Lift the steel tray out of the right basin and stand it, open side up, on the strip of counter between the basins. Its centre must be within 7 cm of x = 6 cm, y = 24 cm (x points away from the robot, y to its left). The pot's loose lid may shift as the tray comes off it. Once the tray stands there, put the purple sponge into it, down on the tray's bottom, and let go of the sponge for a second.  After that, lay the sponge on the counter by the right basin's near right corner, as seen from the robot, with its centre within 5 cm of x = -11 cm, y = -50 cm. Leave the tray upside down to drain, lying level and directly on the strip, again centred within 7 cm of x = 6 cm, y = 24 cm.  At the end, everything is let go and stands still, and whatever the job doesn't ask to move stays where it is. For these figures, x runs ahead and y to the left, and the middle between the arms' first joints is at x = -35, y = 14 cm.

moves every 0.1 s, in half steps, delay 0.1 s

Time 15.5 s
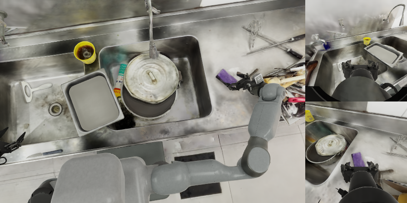C578 R610813348469582548584500555089e593726232 L334773273520558579597501475090e354742135

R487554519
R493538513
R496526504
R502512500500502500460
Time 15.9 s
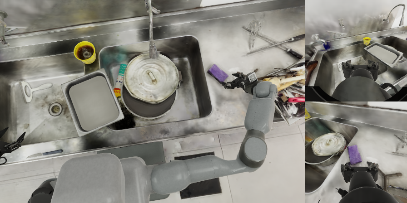C578 R608821352469583547584500554089e592725239 L334773273520558579597501475090e354742135

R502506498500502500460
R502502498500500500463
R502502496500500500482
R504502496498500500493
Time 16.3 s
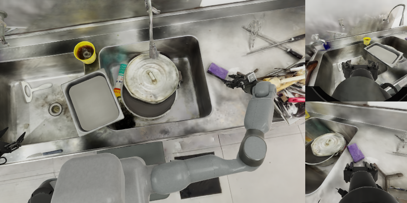C578 R608822352469582548584500554047e592724240 L334773273520558579597501475090e354742135

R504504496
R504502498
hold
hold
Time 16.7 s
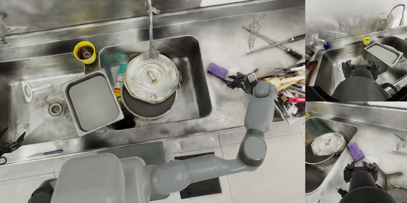C578 R608822351469583547584500554043e592724240 L334773273520558579597501475090e354742135

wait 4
R498488502500496500510
R496476504500492500510
R487460517502482500534
R478452526504472500528
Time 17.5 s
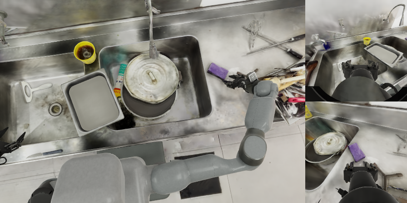C578 R607820351467583544581501558055e592724242 L334773273520558579597501475090e354742135

R471462536502466500527
R465478541502464498513
R465508539500472498510
R467530533498480498505
